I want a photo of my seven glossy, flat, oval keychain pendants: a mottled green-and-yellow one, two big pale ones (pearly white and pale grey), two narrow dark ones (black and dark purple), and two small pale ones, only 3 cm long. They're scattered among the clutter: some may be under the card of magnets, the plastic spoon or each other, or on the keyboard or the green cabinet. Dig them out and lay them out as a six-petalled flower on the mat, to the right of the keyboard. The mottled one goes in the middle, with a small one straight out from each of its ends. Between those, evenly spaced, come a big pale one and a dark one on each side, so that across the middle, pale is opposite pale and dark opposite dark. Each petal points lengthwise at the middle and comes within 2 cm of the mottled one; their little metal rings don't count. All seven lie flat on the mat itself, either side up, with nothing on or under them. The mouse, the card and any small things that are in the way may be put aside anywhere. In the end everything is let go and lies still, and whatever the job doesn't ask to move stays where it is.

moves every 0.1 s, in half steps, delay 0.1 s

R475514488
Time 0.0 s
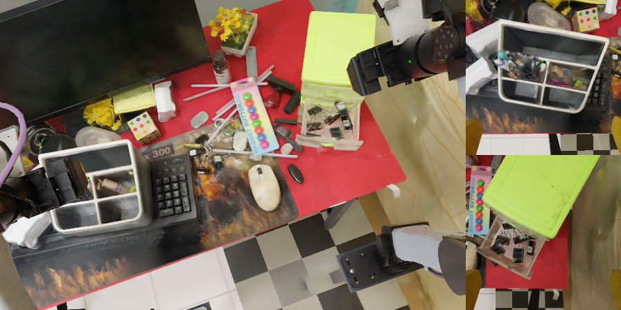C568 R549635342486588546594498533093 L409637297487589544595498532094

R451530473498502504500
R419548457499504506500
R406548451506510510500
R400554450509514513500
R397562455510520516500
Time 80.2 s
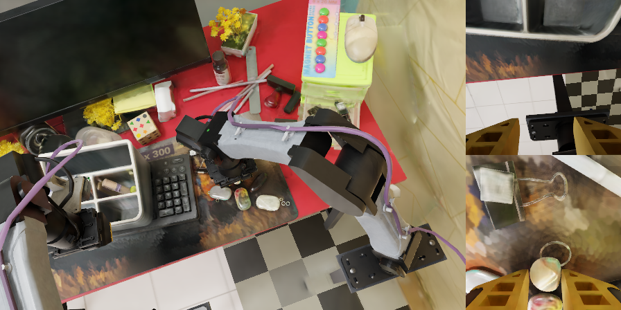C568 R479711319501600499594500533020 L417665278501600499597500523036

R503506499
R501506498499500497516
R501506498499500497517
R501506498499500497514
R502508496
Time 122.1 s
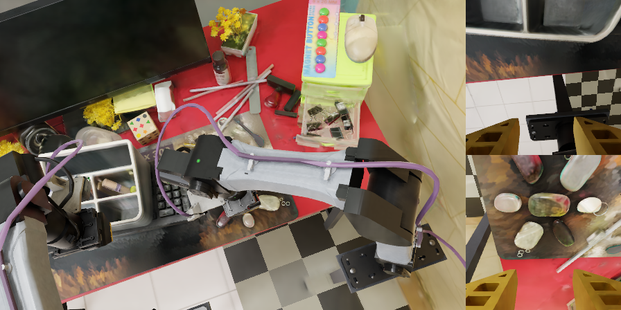C568 R493683306513599510481493598038 L417665278501600499597500523036

R657420511490622533500
R654426514496616534500
R653432516502612532500
R651440515505604530500
R647444515507598526500
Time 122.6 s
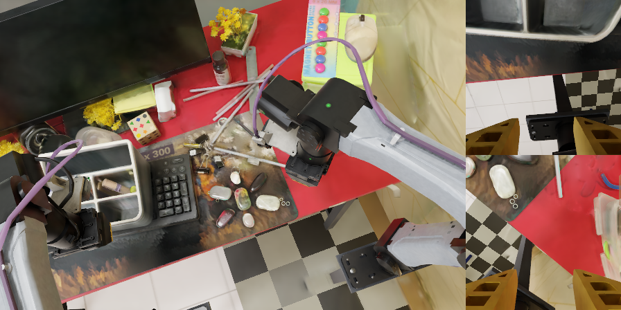C568 R525667314495599510557495582038 L417665278501600499597500523036

R632454512507584521500
R620464511509570518500
R596470505509552513500
R580472506510540512500
R542478501509518509500
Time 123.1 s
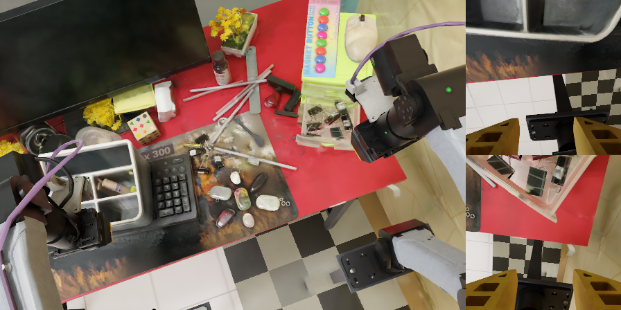C568 R550660318493598518592499540038 L417665278501600499597500523036

R516480499510502507500
R496484496511492505500
R494484495509492504500
R496484496509494504500
R496484496510496503500
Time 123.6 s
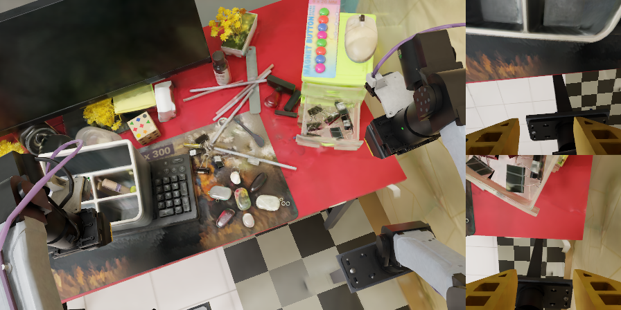C568 R553659319492598519593500537038 L417665278501600499597500523036

R495486497510496503500
R498490499505498503500
R499496502
hold
hold
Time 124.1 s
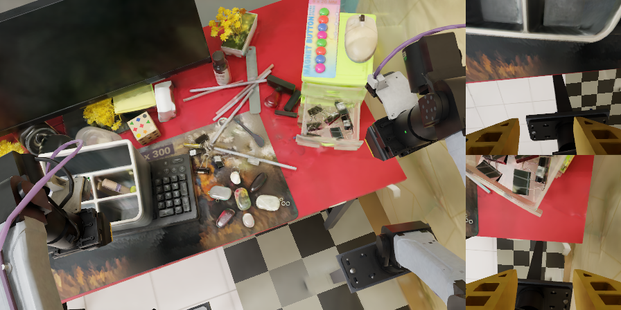C568 R552657318490597523592500539038 L417665278501600499597500523036

hold
hold
hold
hold
hold
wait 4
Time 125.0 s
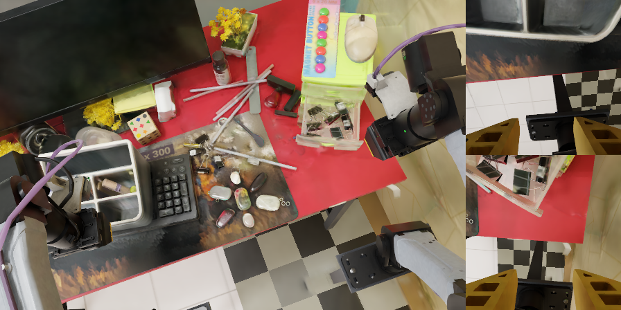C568 R552657318490597522592501539038 L417665278501600499597500523036

hold
hold
hold
hold
hold
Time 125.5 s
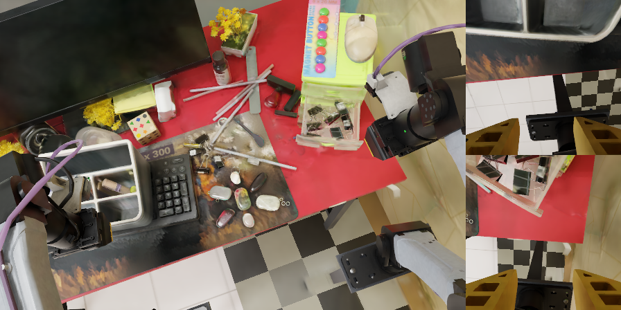C568 R552657318490597522592501539038 L417665278501600499597500523036

hold
hold
hold
hold
hold
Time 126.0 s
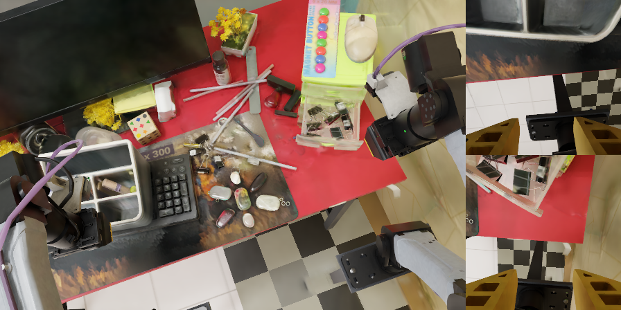C568 R552657318490597522592501539038 L417665278501600499597500523036

done
